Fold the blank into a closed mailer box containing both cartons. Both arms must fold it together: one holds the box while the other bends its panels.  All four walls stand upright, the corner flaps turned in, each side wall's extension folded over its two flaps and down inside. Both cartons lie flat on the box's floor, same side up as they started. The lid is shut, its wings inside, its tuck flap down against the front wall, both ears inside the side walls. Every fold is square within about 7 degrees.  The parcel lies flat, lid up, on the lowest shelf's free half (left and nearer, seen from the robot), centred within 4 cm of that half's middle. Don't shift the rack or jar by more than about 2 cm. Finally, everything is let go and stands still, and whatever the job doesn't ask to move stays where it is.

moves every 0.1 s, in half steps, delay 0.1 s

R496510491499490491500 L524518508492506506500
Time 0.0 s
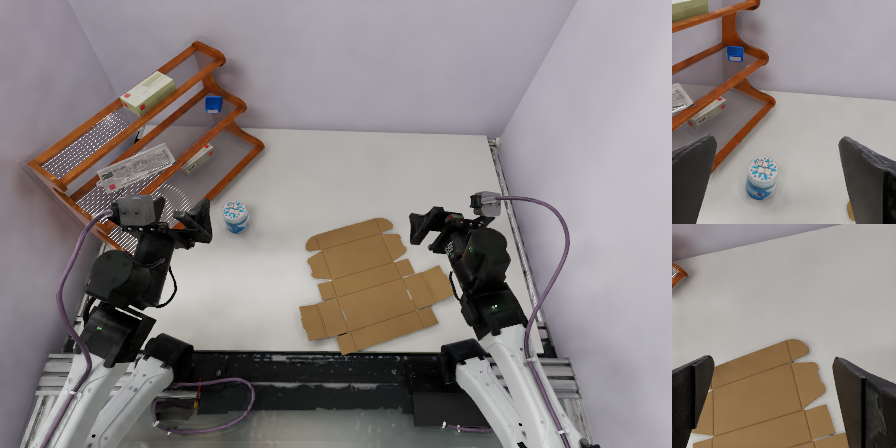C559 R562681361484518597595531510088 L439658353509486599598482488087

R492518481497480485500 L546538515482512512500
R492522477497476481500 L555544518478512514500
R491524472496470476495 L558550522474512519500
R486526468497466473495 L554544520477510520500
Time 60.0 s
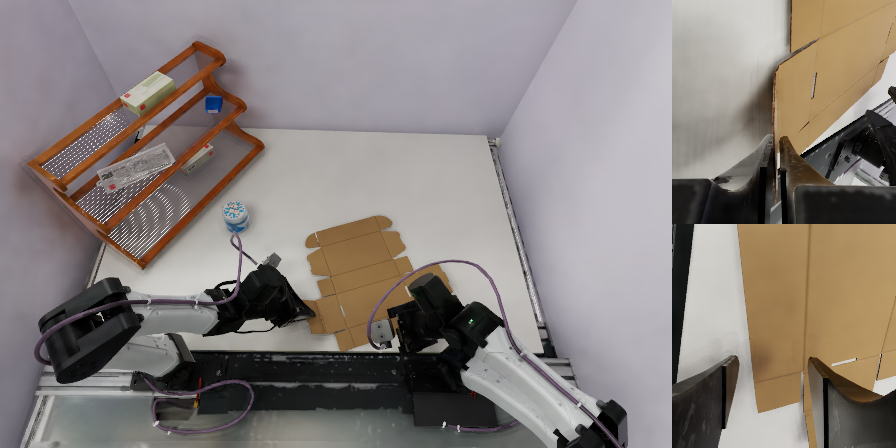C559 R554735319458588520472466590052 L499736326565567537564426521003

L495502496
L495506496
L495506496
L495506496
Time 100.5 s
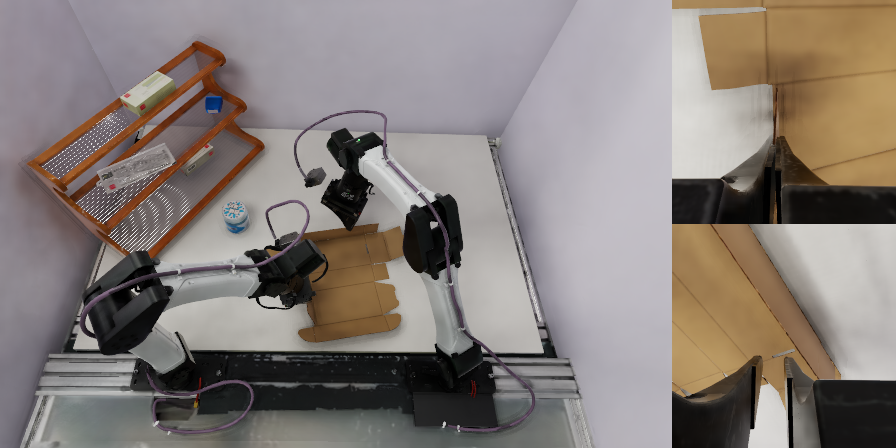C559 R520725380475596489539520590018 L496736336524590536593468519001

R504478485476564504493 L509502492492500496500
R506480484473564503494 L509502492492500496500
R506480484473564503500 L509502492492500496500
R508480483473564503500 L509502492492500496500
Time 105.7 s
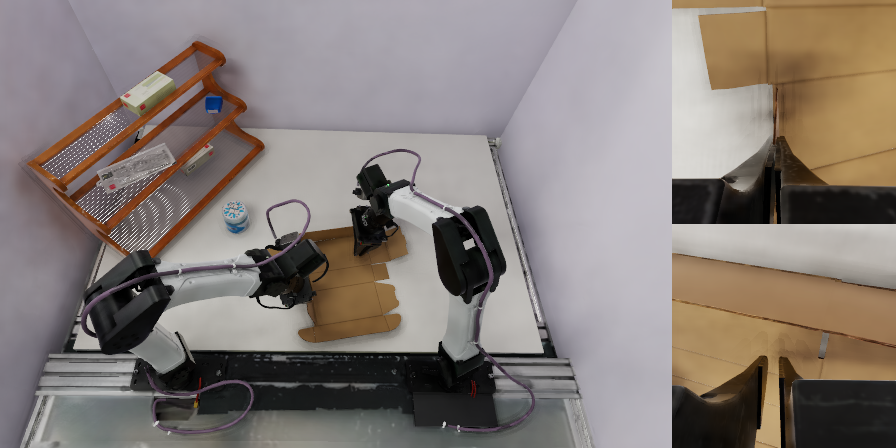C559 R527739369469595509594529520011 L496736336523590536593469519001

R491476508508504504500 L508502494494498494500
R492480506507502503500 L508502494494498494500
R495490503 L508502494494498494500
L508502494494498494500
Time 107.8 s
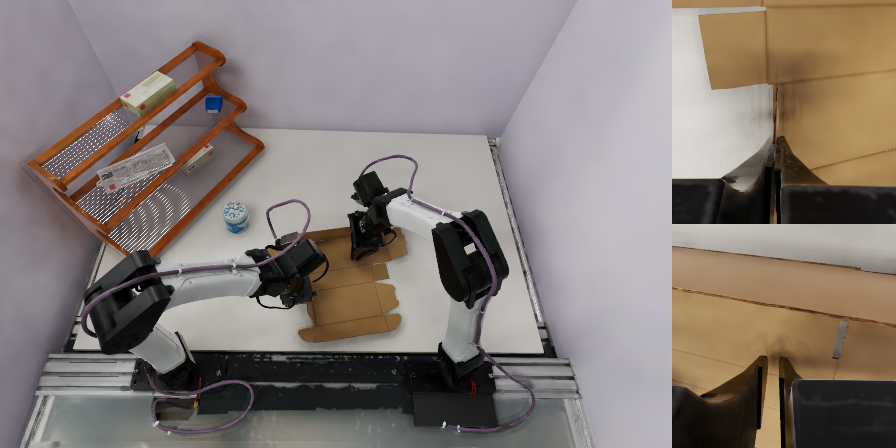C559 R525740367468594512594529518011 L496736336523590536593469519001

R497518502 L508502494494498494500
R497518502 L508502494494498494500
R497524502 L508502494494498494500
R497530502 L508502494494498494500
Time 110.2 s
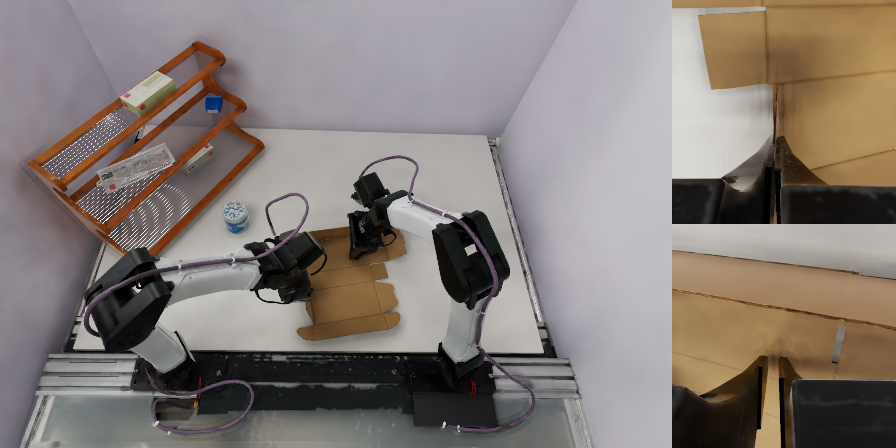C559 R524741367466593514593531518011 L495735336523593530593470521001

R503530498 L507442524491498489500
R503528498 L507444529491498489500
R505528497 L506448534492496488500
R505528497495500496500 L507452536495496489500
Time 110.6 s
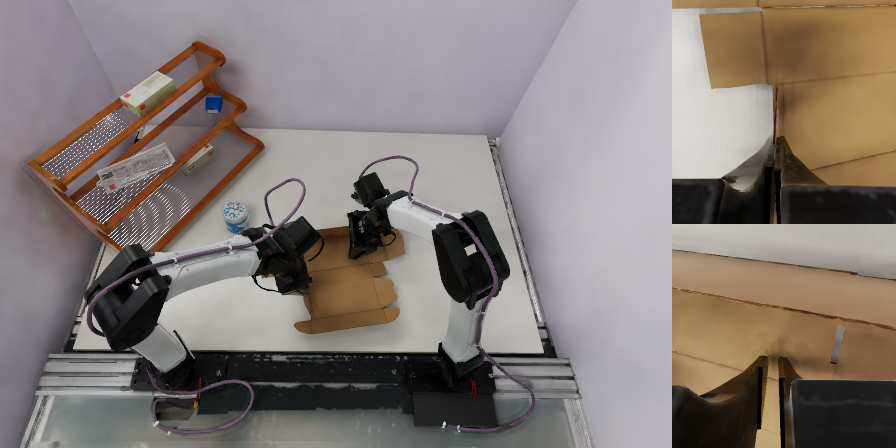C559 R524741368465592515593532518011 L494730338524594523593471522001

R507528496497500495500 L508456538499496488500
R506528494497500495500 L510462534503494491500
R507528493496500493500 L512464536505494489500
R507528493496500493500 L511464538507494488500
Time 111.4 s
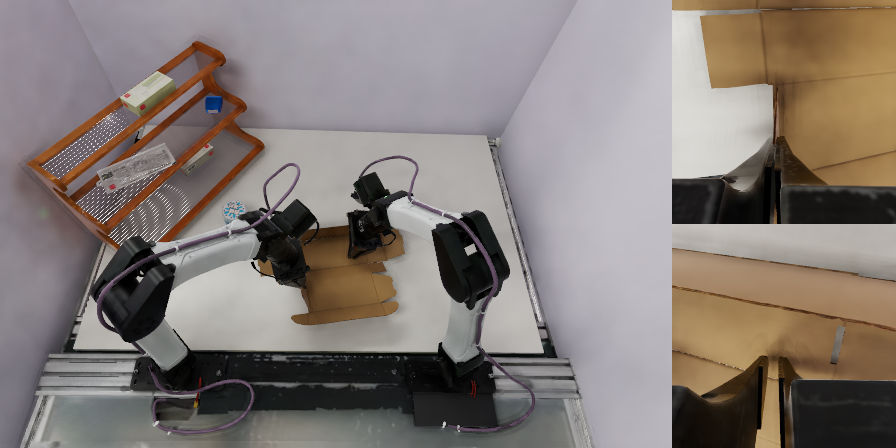C559 R523741368465592516593533517011 L493728341525596514593472523001

R509528492496498493500 L512470540513492491500
R509528492496498493500 L512470540516490492500
R509528492496498493500 L512470540516490492500
R509528492496498493500 L512470540516490492500
R509528492496498493500 L514470539514490493500
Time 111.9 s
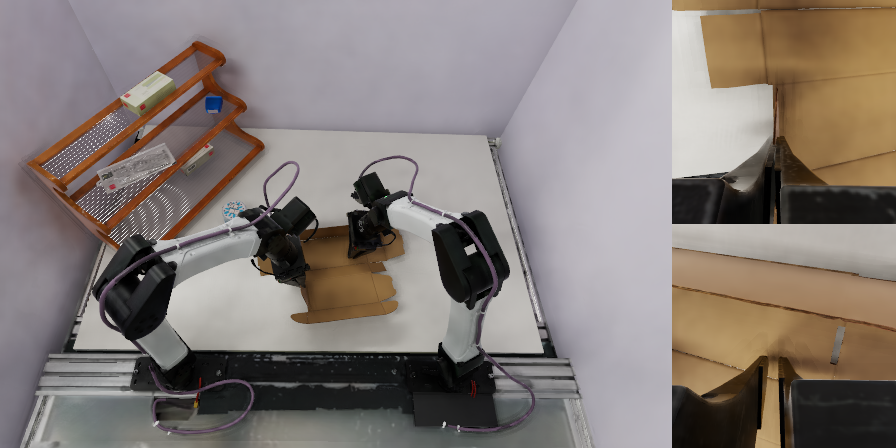C559 R523741368464592516593533517011 L493728341525596513593472523001

R509528492496498493500 L513472537514492493500
R509528492496498493500 L513476534513492491500
R509528492496498493500 L514484529513494491500
R509528492496498493500 L514486524512494492500
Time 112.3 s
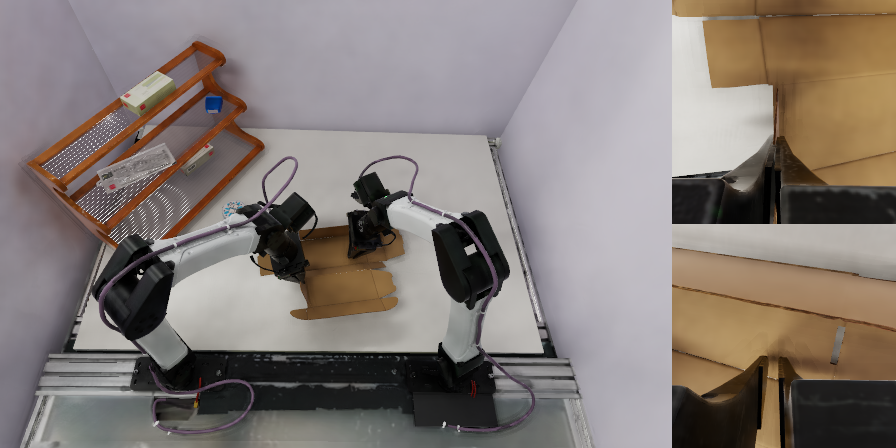C559 R523741368464592516593533517011 L492726343525596514593472524001

R509528492496498493500 L514490522510494493500
R509528492496498493500 L517492518507494493500
R509528492496498493500 L516496513504496492500
R509528492496498493500 L517498511503496493500
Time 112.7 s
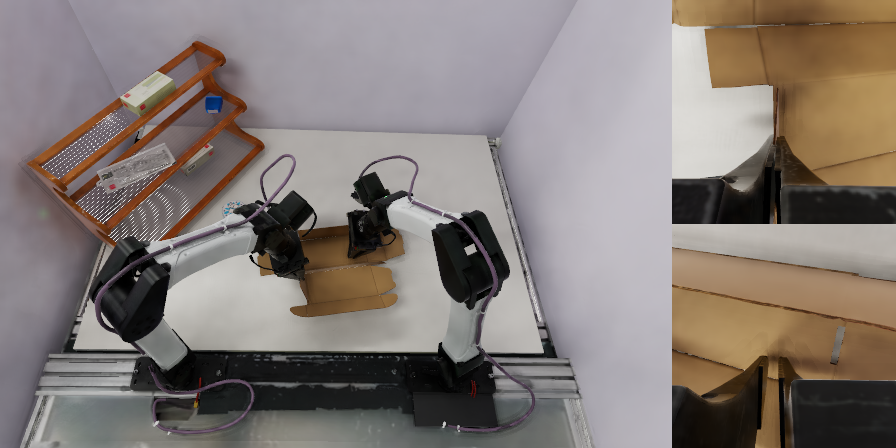C559 R523741368464592516593533517011 L492724345525595518593471524001

R509528492494498494500 L517498511503496493500
R509528492494498494500 L517498508502496492500
R509528492494498494500 L517500508502496492500
R509528492494498494500 L517500508500496493500
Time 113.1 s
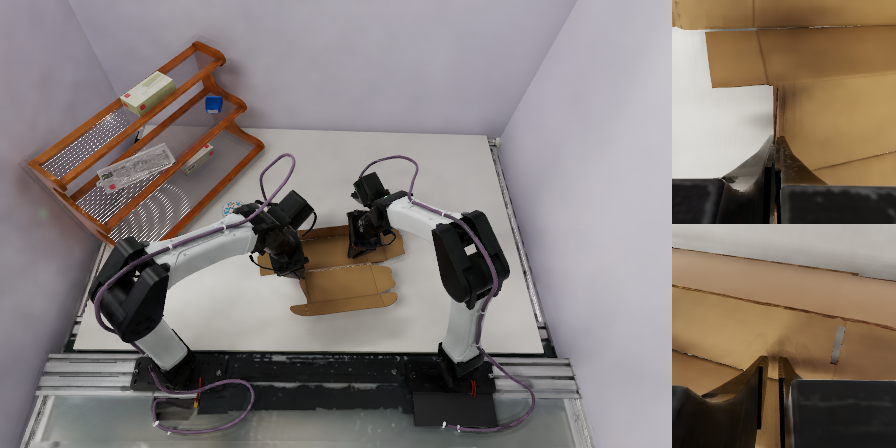C559 R523741368464592516593533517011 L492724345525595519593471524001

R509528492494498494500 L518500505500498493500
R509528492494498494500 L518502502497498492500
R509528492494498494500 L519504499497498492500
R509528492494498494500 L519504497497500492500
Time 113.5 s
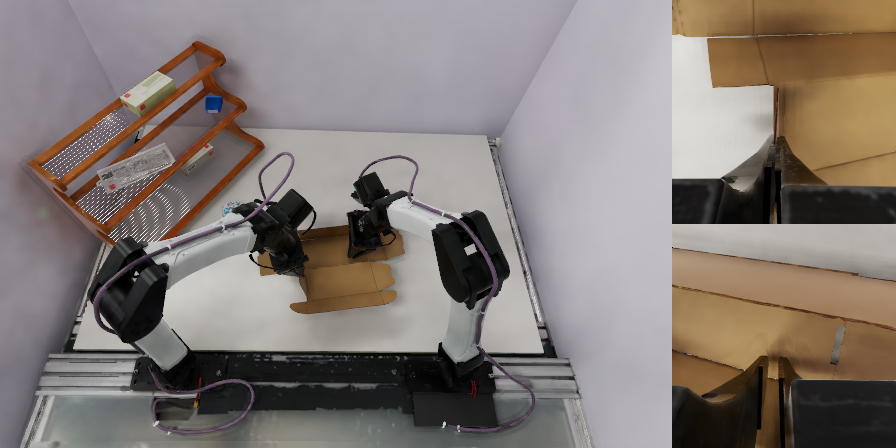C559 R523741368464592516593533517011 L492724347525595521592470524001

R509528492494498494500 L520504494494500492500
R509528492494498494500 L521506491494500492500
R509528492494498494500 L521506488492500491500
R509528492494498494500 L522506486492502491500
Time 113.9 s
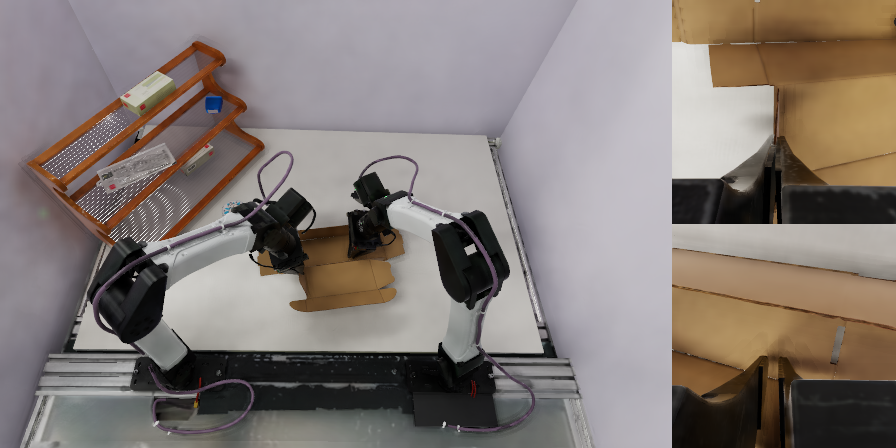C559 R523741368464592516593533517011 L491723348524594523592470524001

R509528492494498494500 L521508484490502492500
R509528492494498494500 L521508481489502491500
R509528492494498494500 L523508480489502491500
R511528491494498494500 L522508476486504490500
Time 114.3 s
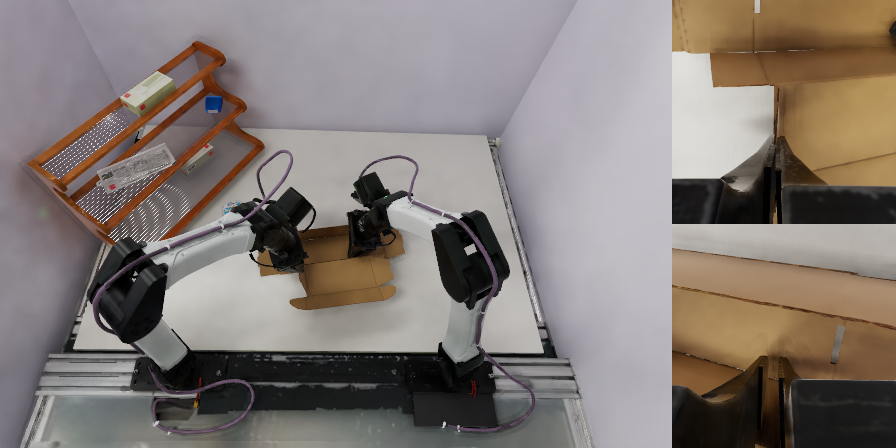C559 R523741368464592516593533517011 L491723349524594526592470525002

R511528491494498494500 L523508473486504490500
R511528491496498493500 L521508474487506492500
R511528491494498494500 L519508475487506492500
R511528491494498494500 L512508482491504494500
R511528491494498494500 L508506490495502496500
R507500496494498494500 L504504495496500498500
R503472498494498494500 L498504501500500500500
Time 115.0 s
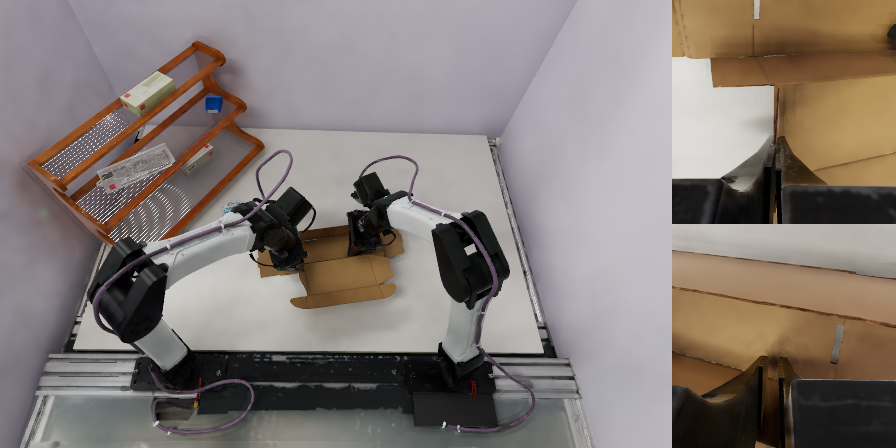C559 R523741368464592516593533517011 L491723350524594526592470525002

R501444502493498493500
R498418504494498494500 L498504497
R493396500493498497500 L488506489497504507500
R494388494493498497500 L478512478493508512500
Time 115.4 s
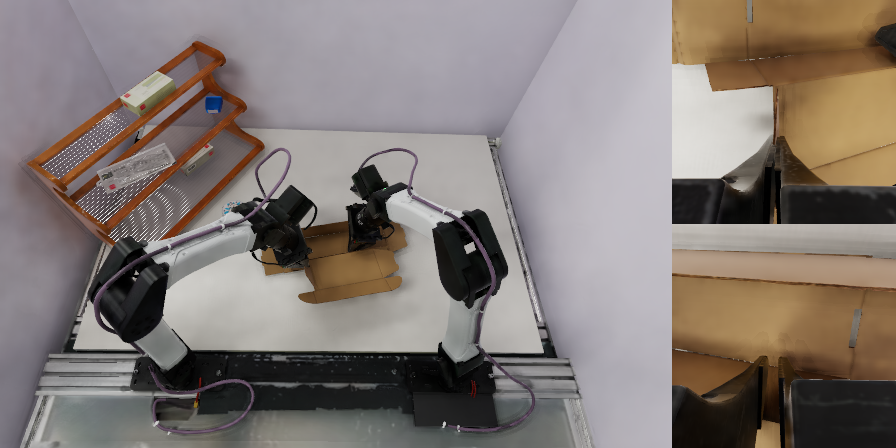C559 R523736371467593516594531517011 L495722353528591530589463528001

R523396487499500503507 L471516471491510516500
R553406479503502508507 L467518469489512517500
R566420473507504510505 L467518469489512517500
R579420474509504513514 L470516469489512517500
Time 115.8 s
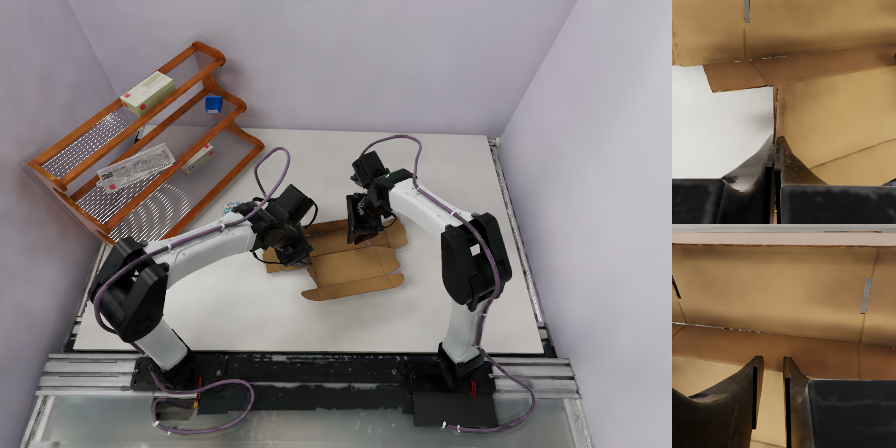C559 R524726371467593516594531517017 L495722353529591531588462528001

R577424478511502517514 L472516473490510514500
R568432476509500518510 L477512477492506510500
R546446479506496513500 L485508484494504506500
R534450480506494513514 L491506489496500505500
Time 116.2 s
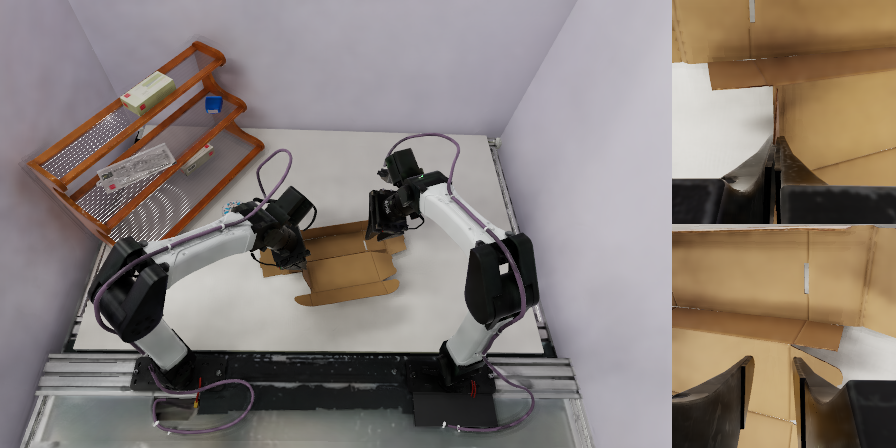C559 R536718370463590523593535513030 L493723351526593527591467525001

R526456478505494511514 L494504492
R531456477505496511510 L497504495
R532454479507498510500 L497502495
R524454482507496510500 L497504495
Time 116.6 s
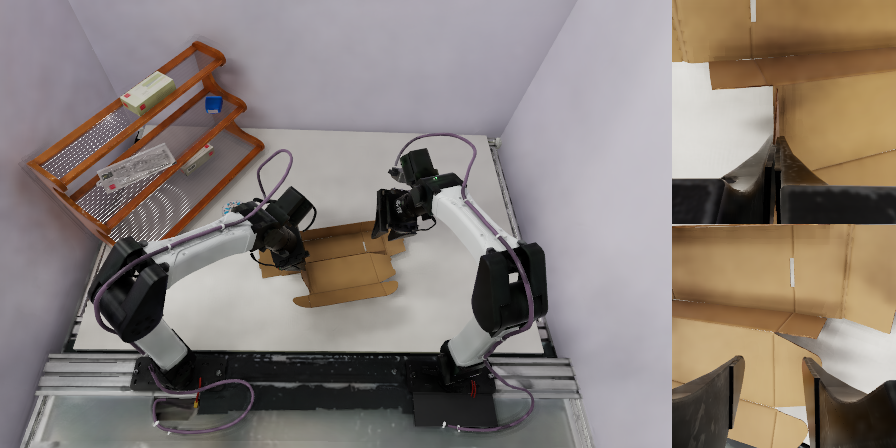C559 R540716369461588525592537514044 L492723350525593527592468525001

R520460480505496511500 L497502495
R518464481504496509500 L497502495
R518464481504496509500 L497502495
R518462481504496509500 L497502495
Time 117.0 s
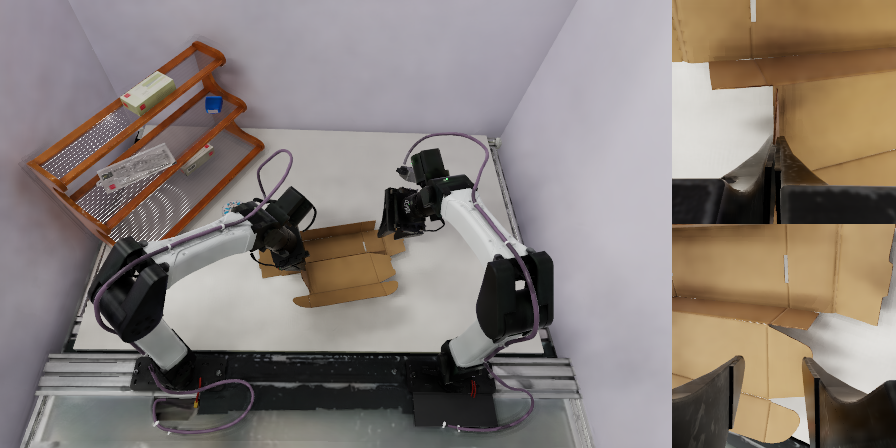C559 R543714369459587528591538514044 L492723350525593527592468525001

R514464481504496509500 L496502498
R509468482503496508500 L496502498
R503470483502494506500 L496502498
R501472483502494506500 L496502498
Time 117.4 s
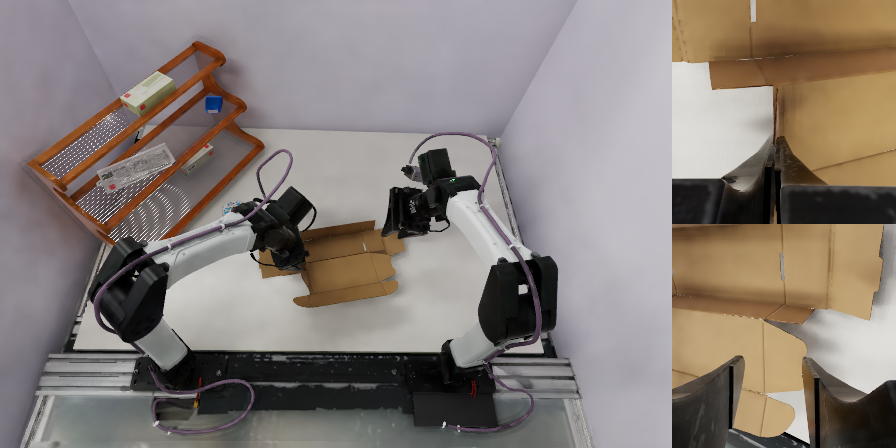C559 R545712368458586529591539514044 L492723350525593527591468525001

R502472484502496506500 L496502498
R502472484502496506500 L496502498
R501474487502496506500 L496502498
R502480492
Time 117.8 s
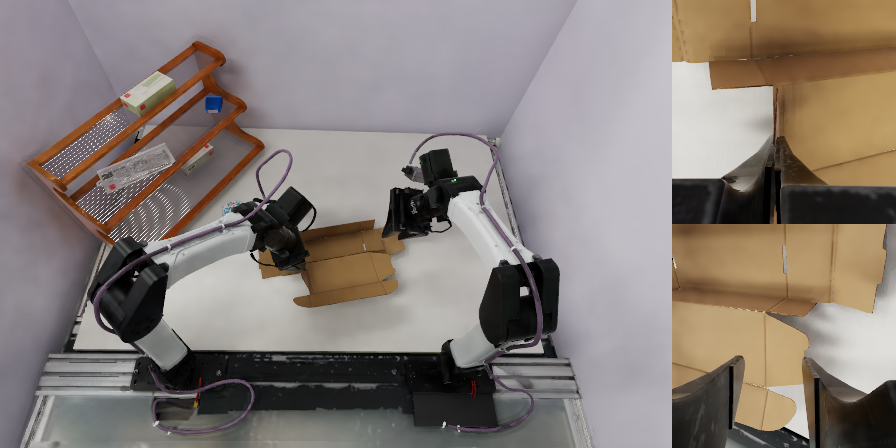C559 R545711367457586528590541515044 L492723350525593527591468526001

R499488498
R499494503
R500494507
R499494510
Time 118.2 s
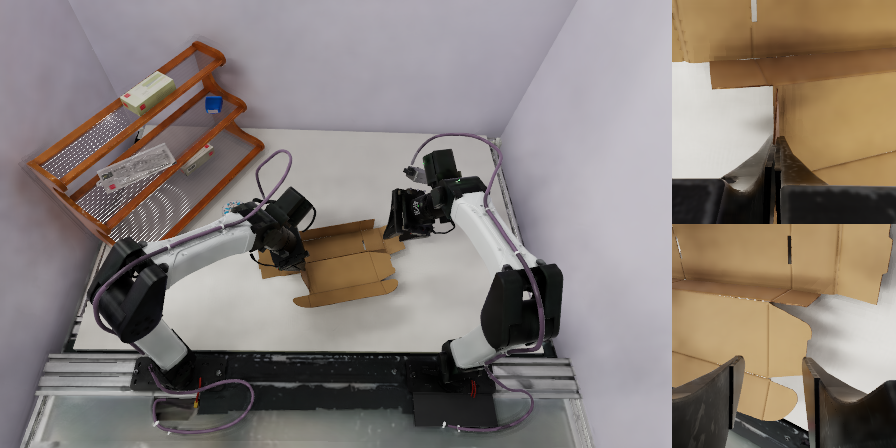C559 R546710365455585527589542516044 L492723350525593527591468526001

R499494510
R500498507
R501502504
R499504503
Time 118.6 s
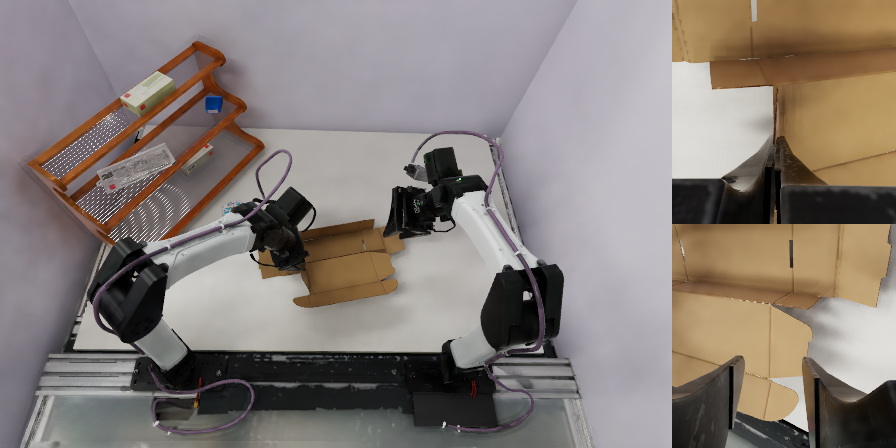C559 R545708366455585528589542517044 L492723350525593527591468526001

R499504503
R499504503
R499504503
hold
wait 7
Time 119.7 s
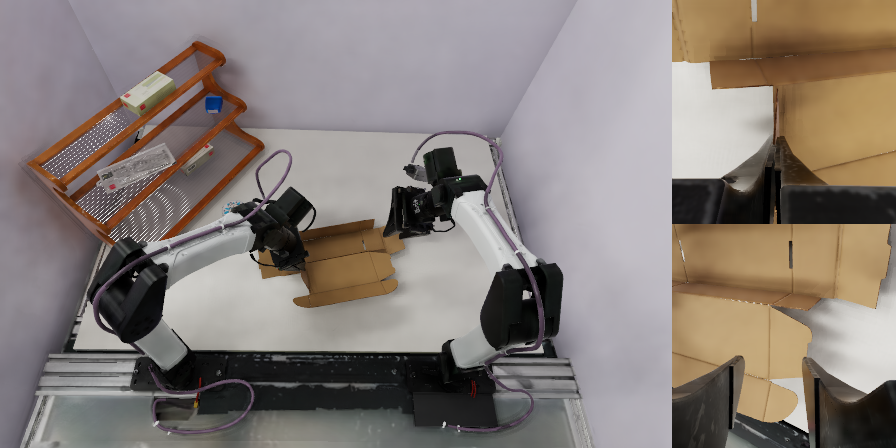C559 R545709366455585528589542517044 L492723350525593527591468526001

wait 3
R506504477483506504500
R510506453469508508500
R514508431454512514500
R516506415444514518500
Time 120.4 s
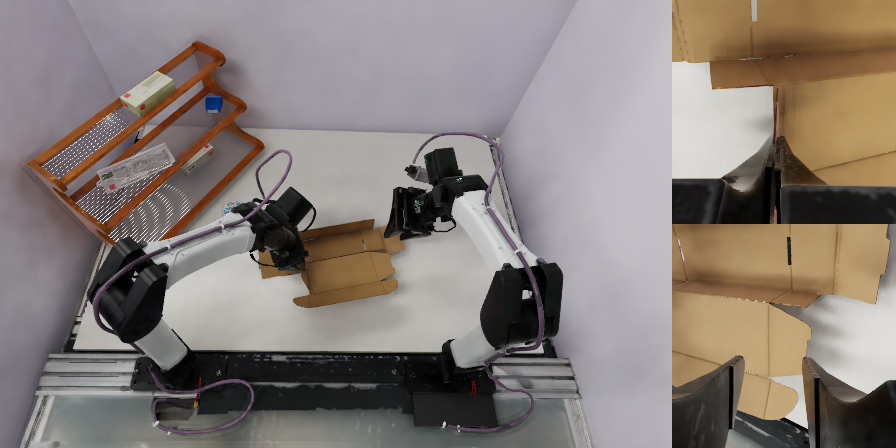C559 R546709365454585525589544513044 L492723350525593527591468526001

R512506406439514521500
R507504402438512522500
R499510407444510520500
R493520413449508517500
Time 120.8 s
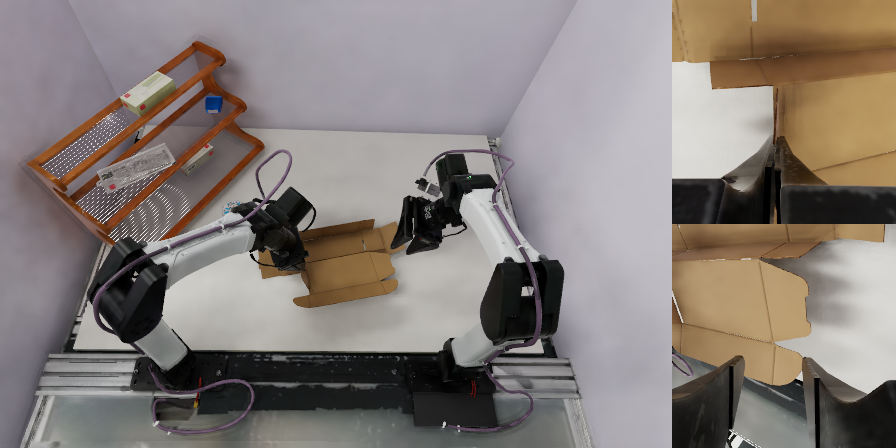C559 R550710357450586510586551497044 L492723350525593527591468526001

R484534429461504514500
R478542445471504510500
R481544453479502509500
R485542459488502508500
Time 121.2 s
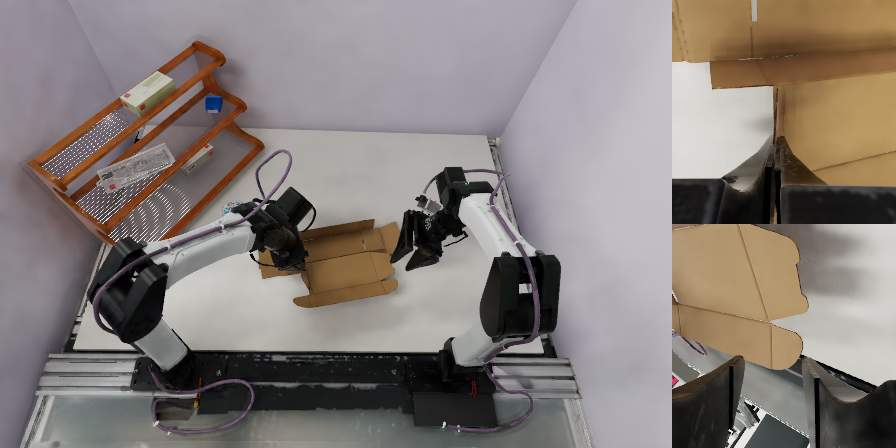C559 R549715349447585499584553486044 L492723350525593527591468526001

R489540462493500507500
R489538462494500506500
R479520468497500507500
R468504473499500506500
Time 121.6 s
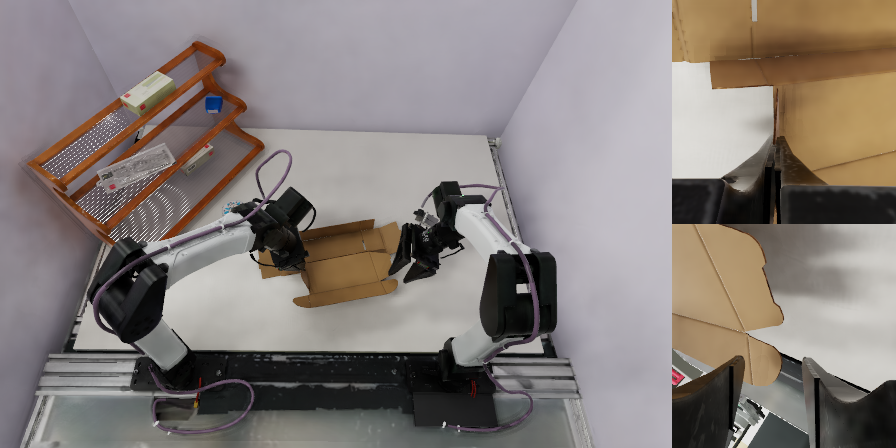C559 R549723345447584496584552483044 L492723350525593527591468526001

R458492477500500507500
R454490478499500506500
R463484481494500506500
R474478486494502506500
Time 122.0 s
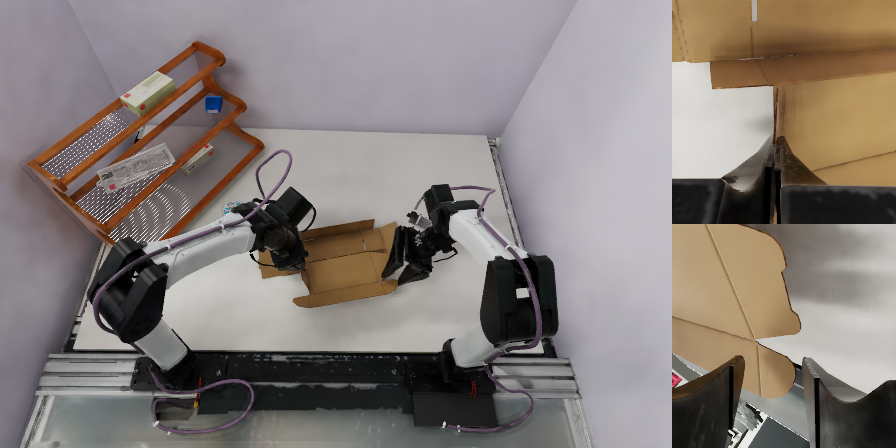C559 R544724344446584497584553485044 L492723350525593527591468526001

R479474490497496495500
R478472493500488486500
R476472492502482474500
R483482485500480467500
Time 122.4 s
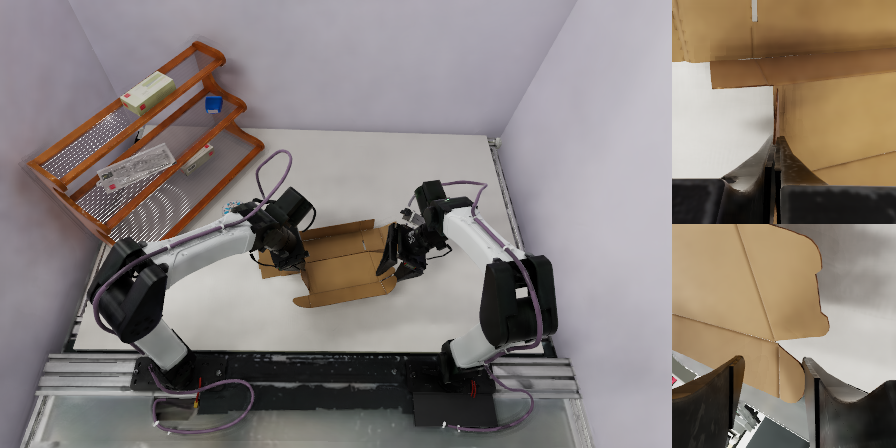C559 R541721345448586498585551489044 L492723350525593527591468526001

R496496479495488470500
R503502476495486463488
R507504474496484457488
R506502477500478452481
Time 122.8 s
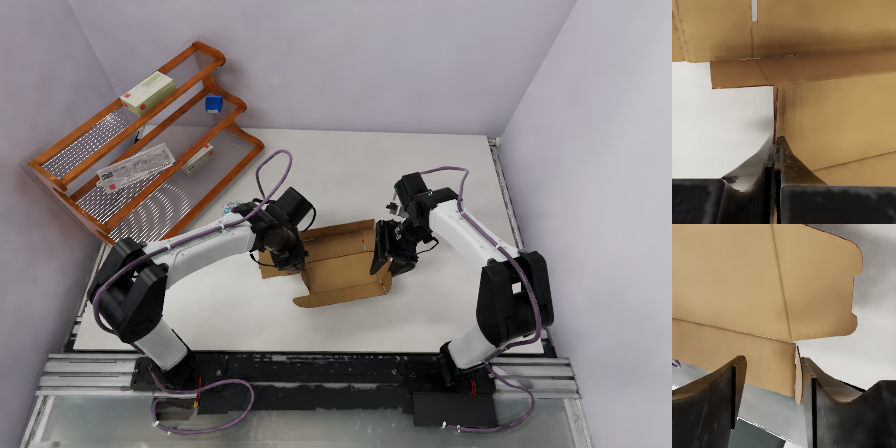C559 R538720345461592497592539499037 L492723350525593527591468526001

R509504477502476448489
R520504480501482454485
R526502481500486460492
R529500483498490465489
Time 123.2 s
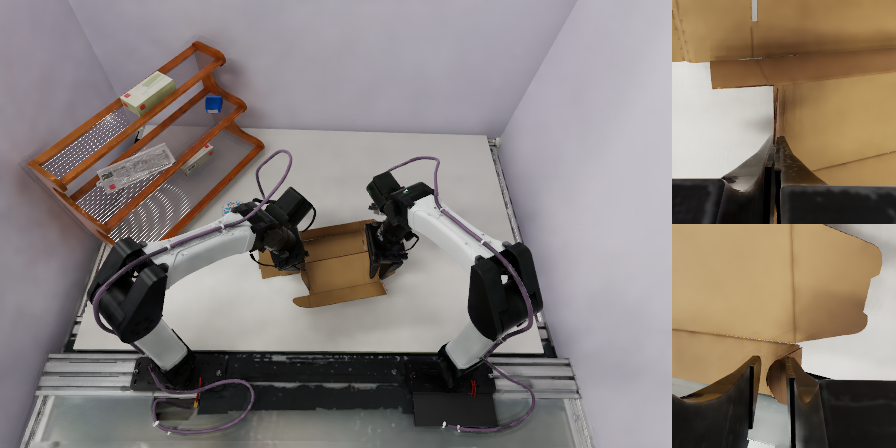C559 R536720345479598497597521512018 L492723350525593527591468526001

R526498485499490469493
R522498483497490471487
R519496482498488472491
R515496483496492479500
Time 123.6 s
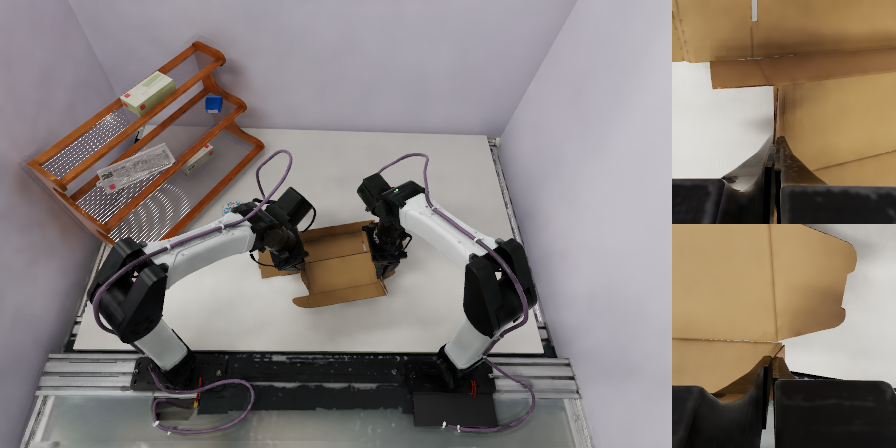C559 R538721345493600498598507517003 L492723350524593527592469525001

R506494484495492489500
R506494484494496492500
R506492484494496494500
R505492482494498494500
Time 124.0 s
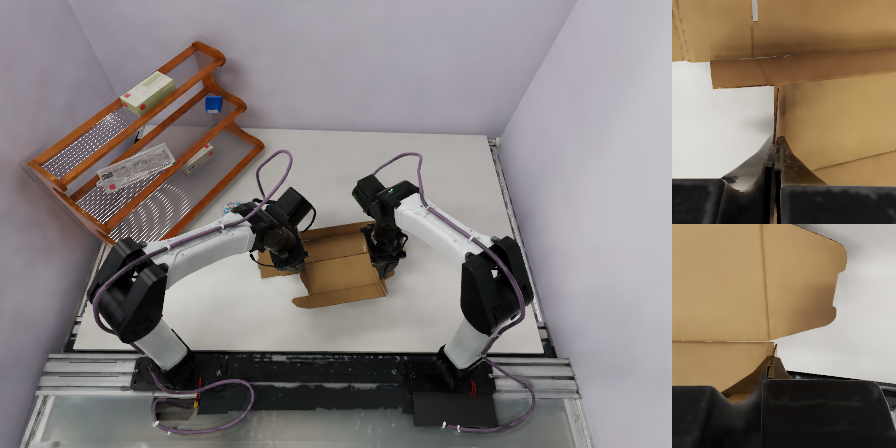C559 R539721345497600499598503519000 L492723350524593527592469525001

R505492482494496494500
R505494482495498496500
R504496485495498496500
R506498487495500496500 L504500502
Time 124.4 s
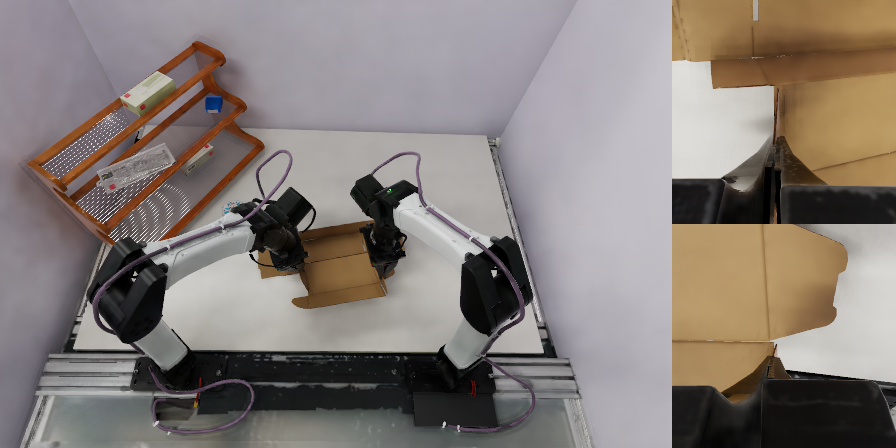C559 R538721345498600499598502520000 L492723350524593526592469525001

R507498488495500496500 L504500502
R507498488 L505500504
R506500491 L505500504
R507500493 L504500507
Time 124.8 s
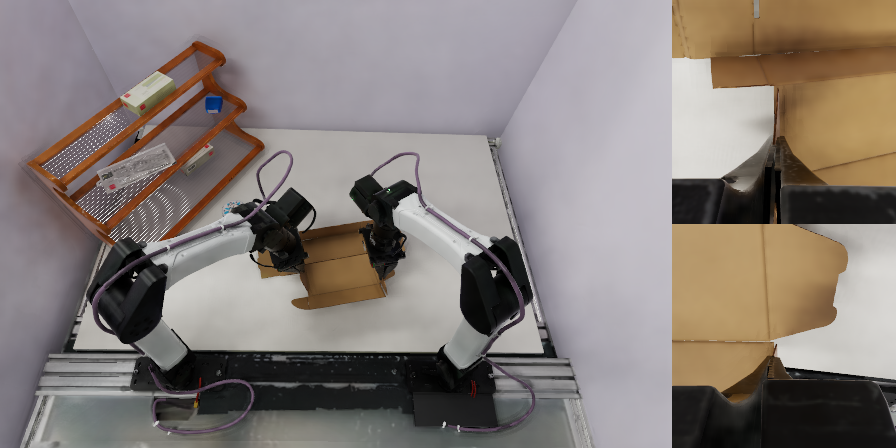C559 R538720344499600498598501520000 L492723349524594526592469525001

R506500494 L504500507
R506500494 L504500507
R505500497 L504500509
R505500497 L504500509
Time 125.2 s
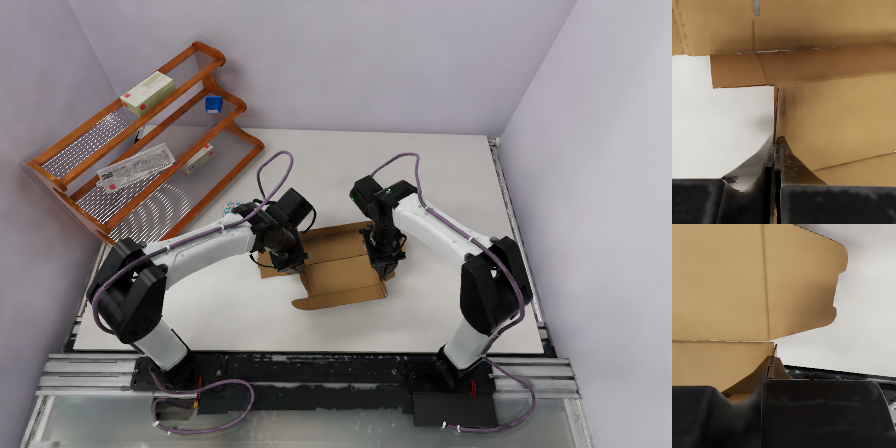C559 R539720343499600497598501520000 L492723349524594525592469525001

L502500511
L503500512
L503500512
L503500512
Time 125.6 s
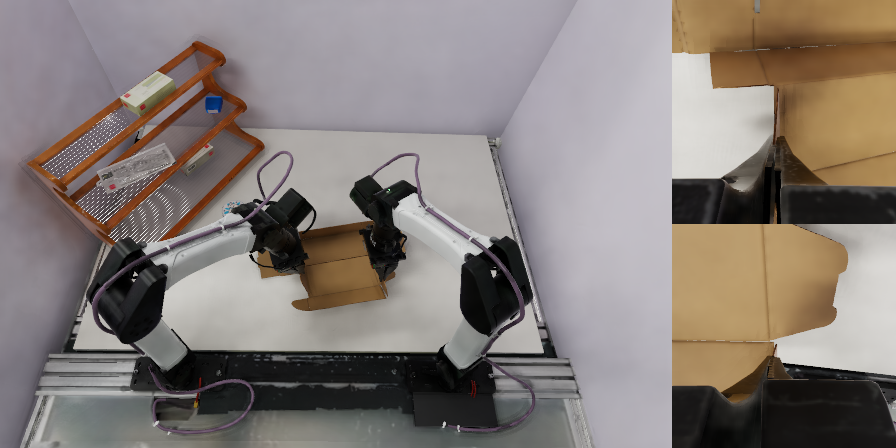C559 R539720343499600497598501520000 L492723348525594525592469525001

L503500512
R503500498512498504500 L503500512
R502500496525498505500 L503500512
R503500493536498507500 L503500512
R502496496544500509500 L502500513
R502496499546502508500 L500500514
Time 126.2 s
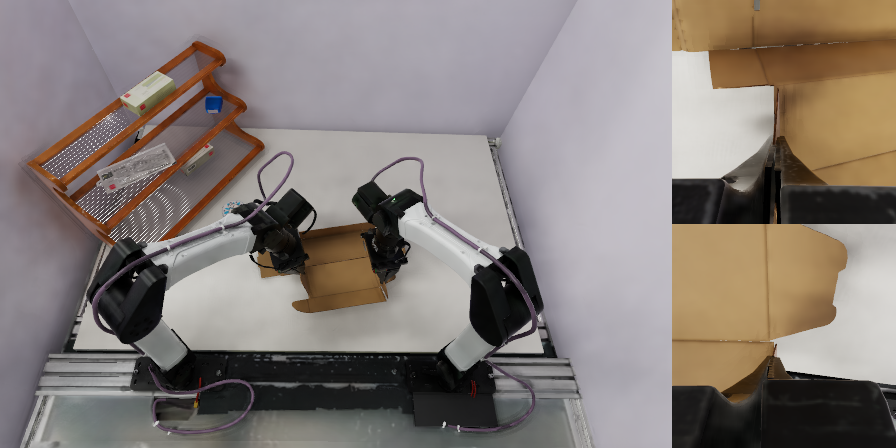C559 R539720341497600506598502521000 L492723348525594524592469524001

R503500501546502508500 L498500516
R502500503545502506500 L499500517506496501500
R502502503545502506500 L499500517507496500500
R502502506534502504518 L499500517507496500500
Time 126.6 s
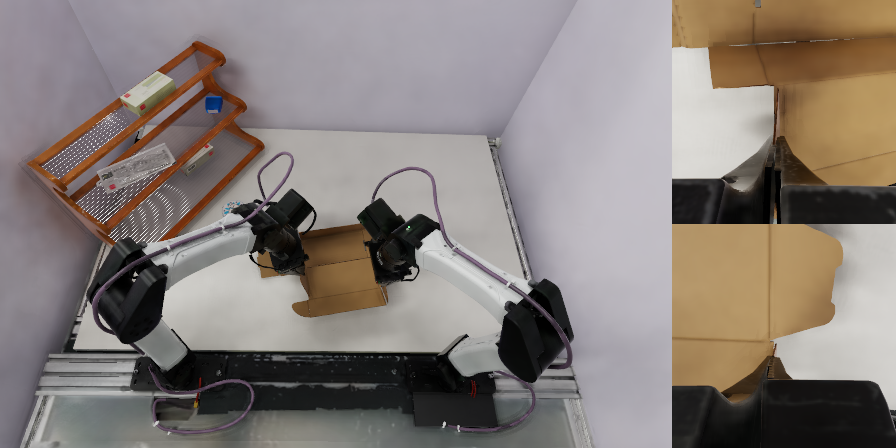C559 R539720340492596527598502522000 L492723347525594523592469525001

R501502509523504502518 L501500519507496500500
R498502516513504501516 L499500520507496500500
R488500525513506506500 L498500518506496501500
R483500525514504507500 L498500518507496500500
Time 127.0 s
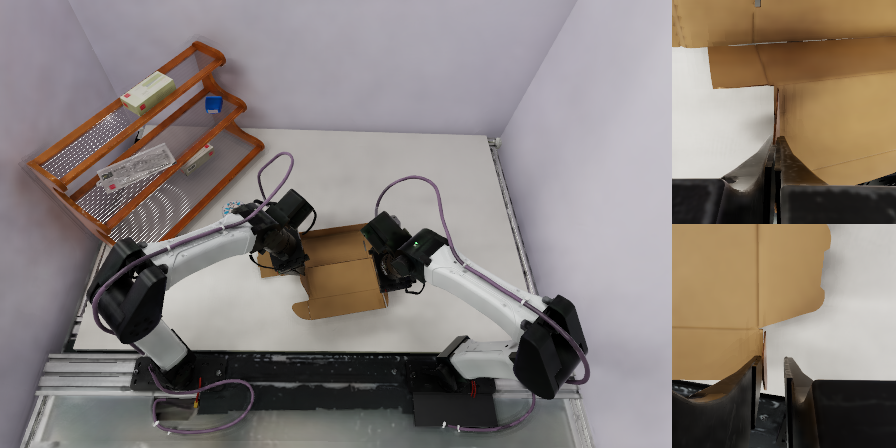C559 R542720337494594532597499523018 L492723347525594523592469525001

R483500525513504508500 L498500518507496500500
R481498525513504508500 L498500518506496501500
R478494524514504510518 L499500517506496501500
R479494523511502509518 L499500517506498501500
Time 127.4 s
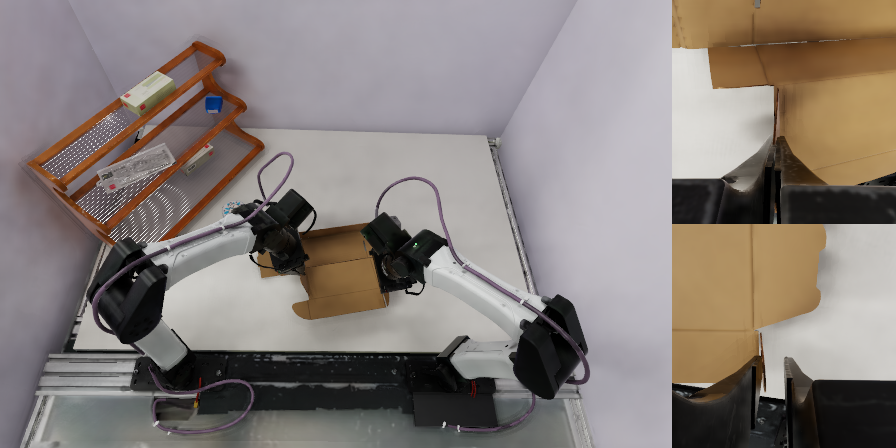C559 R542721338495594534597498522021 L492723347525594523592469525001

R482496517508502509513 L498500516506498501500
R488496511504502507500 L499500517506496501500
R494498506 L499500517506496501500
L499500517506496501500
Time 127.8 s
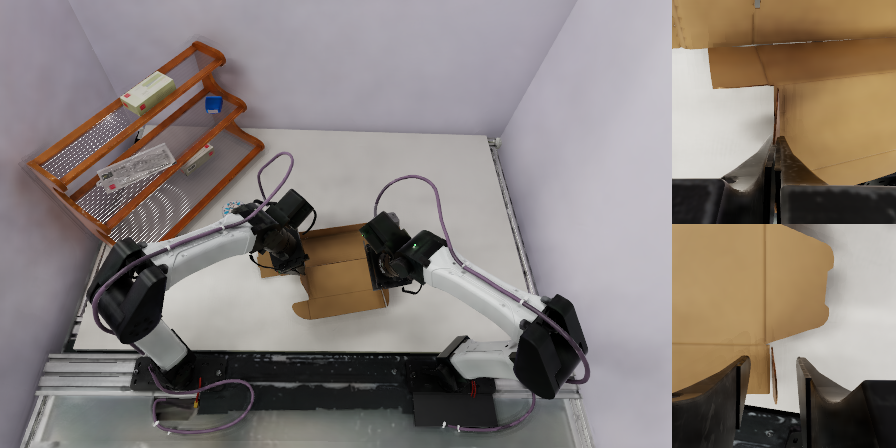C559 R540720340492592538598500521036 L492723347525594523592469525001

R496496522 L499500517506498501500
R493494543 L498500516
R485492565 L498500516
R479484581 L498500516504496499500
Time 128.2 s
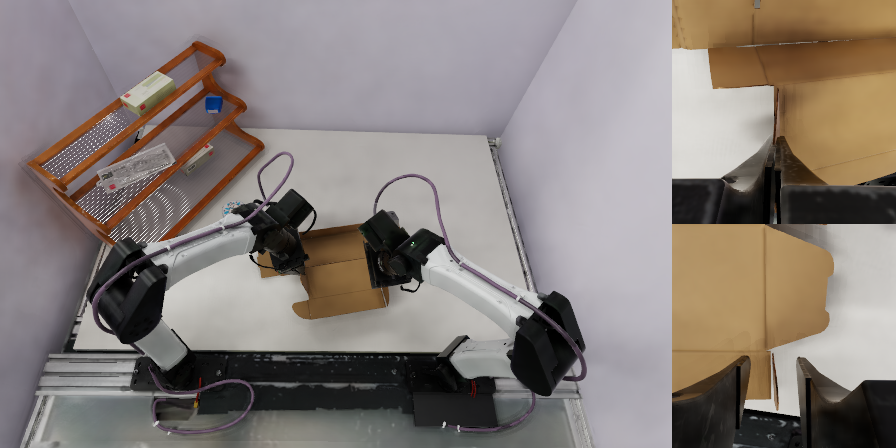C559 R540721342493593537598500520036 L492723348525594523592469525001

R485480568496496519500 L498500516
R497484550490496533500 L498500516
R508488533484496544500 L500500514
R504490524481494551500 L500500514
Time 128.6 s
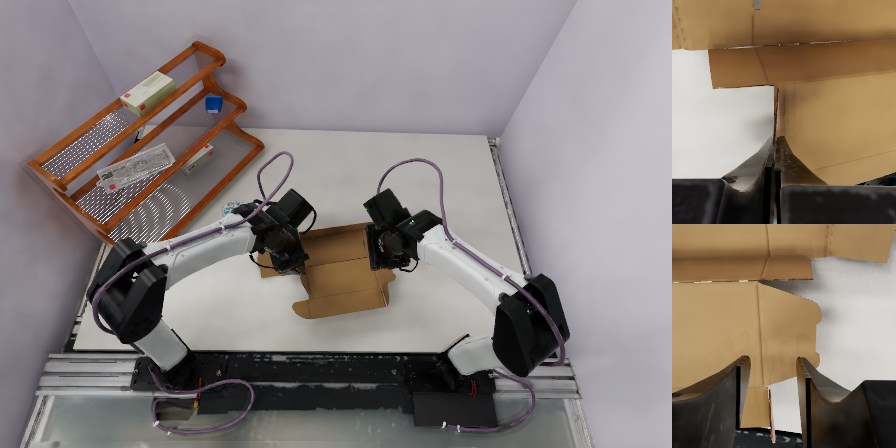C559 R540721352488593535599507515036 L492723348525594524592469525001

R498490518479492555505 L499500513
R494494513478490558505 L499500513
R495498511477490559506 L499500510
R495500511478490560500 L500500507
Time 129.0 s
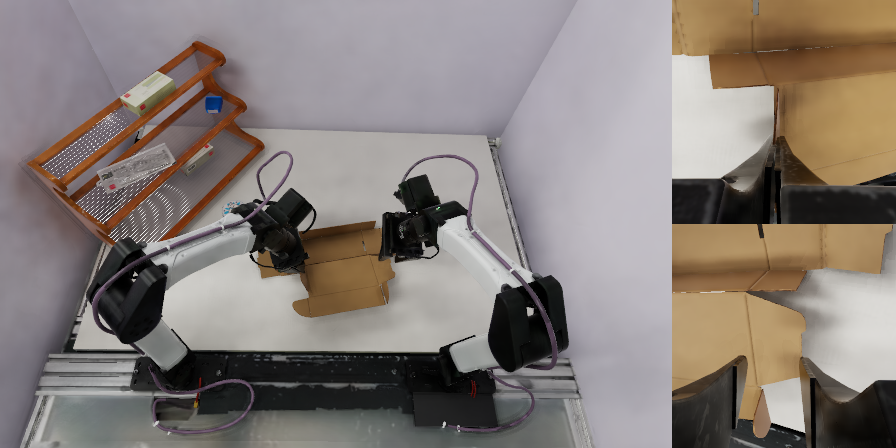C559 R544720356469591528595530508040 L492723349525593526592469525001

R494496509478490560500
R494492509480490561500 L504500495
R487504502486490548500 L504500492
R483512497494488535500 L504498492
